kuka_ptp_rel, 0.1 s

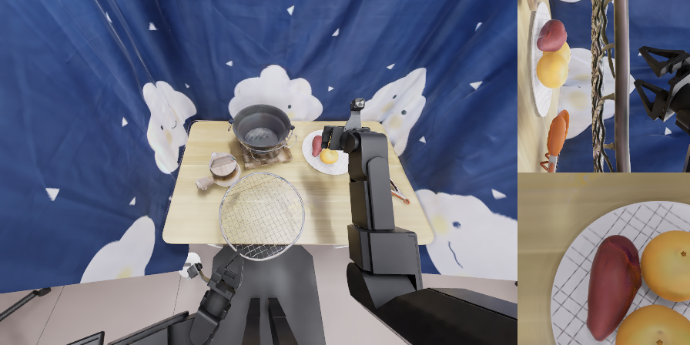R joints -8 5 -1 -104 -4 -4 64, 583 -241 216, 75 -5 -66, -7 -100 -1, 84. L joints -19 -35 -67 92 84 -38 48, 238 75 134, 89 -45 2, -1 2 100, 7. Torso joints 22. Base. Camera 219 23 638, 48 -1 -88, -2 -100 0

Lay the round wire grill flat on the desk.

R: PTP_REL {A1 -1.28, A2 -0.09, A3 0.00, A4 1.70, A5 0.57, A6 -0.49, A7 2.28}
R: GRIP(81.4)
L: PTP_REL {A1 0.75, A2 1.40, A3 -0.04, A4 -3.89, A5 -0.22, A6 -2.34, A7 0.07}
L: GRIP(1.8)
